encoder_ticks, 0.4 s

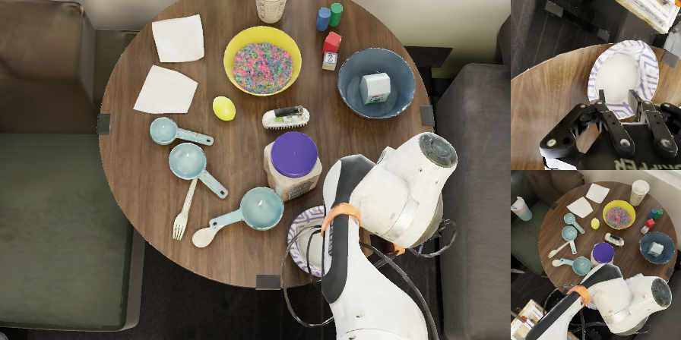R joints -23 -15 7 -134 14 105 -43, 394 -57 72, -17 28 -95, -36 88 32, 40. Camera 147 117 1219, 30 1 -95, 4 -100 0
1787,1880,2126,519,2208,3242,1556,40

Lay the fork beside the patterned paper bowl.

1824,1776,2180,446,2232,3231,1701,40
